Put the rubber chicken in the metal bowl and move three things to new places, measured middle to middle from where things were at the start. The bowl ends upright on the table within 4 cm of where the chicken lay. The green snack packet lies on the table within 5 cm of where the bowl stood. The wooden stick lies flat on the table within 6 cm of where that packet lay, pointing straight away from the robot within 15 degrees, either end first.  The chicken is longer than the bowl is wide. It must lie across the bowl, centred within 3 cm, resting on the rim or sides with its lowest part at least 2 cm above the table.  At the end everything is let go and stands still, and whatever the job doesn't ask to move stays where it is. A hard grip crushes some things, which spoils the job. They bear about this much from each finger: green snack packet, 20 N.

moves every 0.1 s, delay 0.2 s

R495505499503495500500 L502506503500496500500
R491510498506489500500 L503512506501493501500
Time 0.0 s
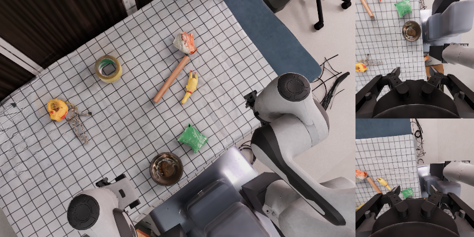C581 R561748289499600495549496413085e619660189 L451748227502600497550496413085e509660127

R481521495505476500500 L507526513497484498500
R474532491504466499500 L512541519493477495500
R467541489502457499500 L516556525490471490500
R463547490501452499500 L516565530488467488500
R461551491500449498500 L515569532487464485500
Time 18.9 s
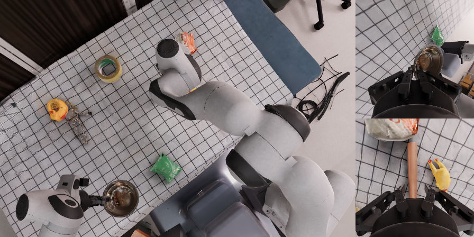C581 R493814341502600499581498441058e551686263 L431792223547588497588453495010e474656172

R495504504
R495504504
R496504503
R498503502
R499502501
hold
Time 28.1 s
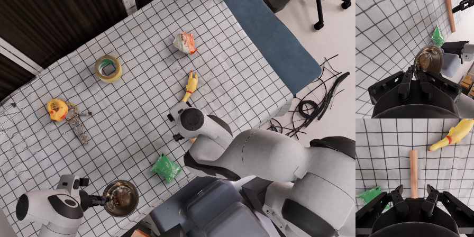C581 R509804287500600501583500555070e574660240 L431792223547588497588453495010e474656172

R505482567498540500500
R503499571497542499500
R500508572496543499500
R496516568496541499500
R494521566496539499500
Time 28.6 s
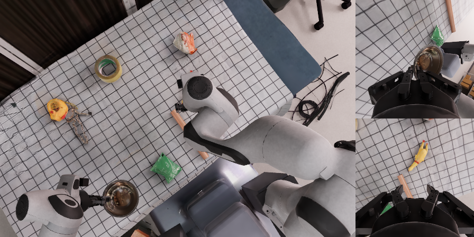C581 R513789309499600503599501517070e580658240 L431792223547588497588453495010e474656172

R492525551496531499500
R492527537497524499500
R491523521497515499500
R491517509497509499500
R491511503497506500500
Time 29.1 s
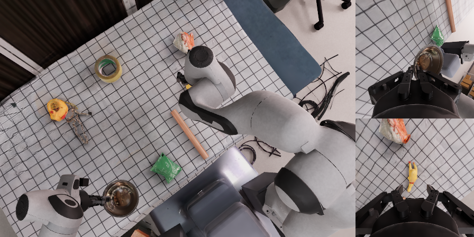C581 R514793330499600502598501479070e573664251 L431792223547588497588453495010e474656172

R493507501498505500500
R494505500498504500500
R494506499498504500500
R495506499498503499500
R496505499
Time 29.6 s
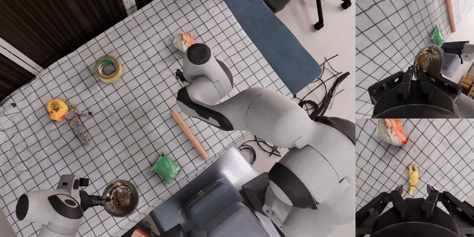C581 R513795332499600501597501474070e571666253 L431792223547588497588453495010e474656172

R497504500
R499502500
hold
R502498500
R502498500
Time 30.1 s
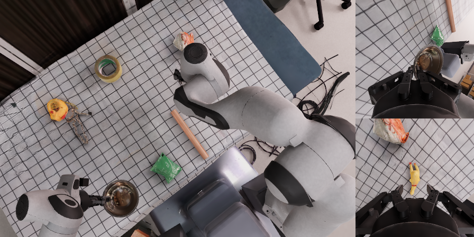C581 R512797331500600500596500472070e570667254 L431792223547588497588453495010e474656172

R501498500
R501498499
R500498499
R500498498
R500498499
R501498499
R501498499
R501498499
R501505499
R500511499
R500525498
R499538498
R498544499
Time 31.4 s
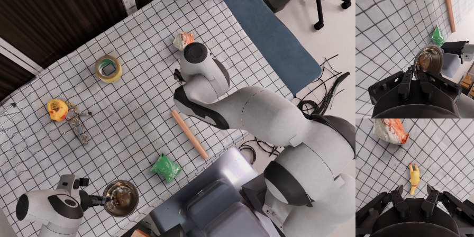C581 R512797331500600500596499472070e569667254 L431792223547588497588453495010e474656172

R497545501
R496539502
R495531502
R495523503
R494518504501499503500
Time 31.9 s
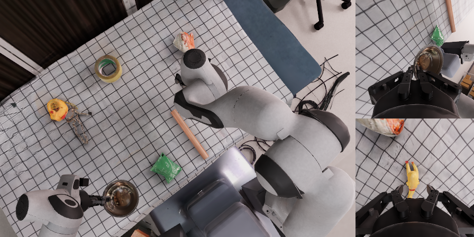C581 R513809330502600499596498472070e565671258 L431792223547588497588453495010e474656172

R494513504501499503500
R494510504501499503500
R495509505
R495508505
R495508505
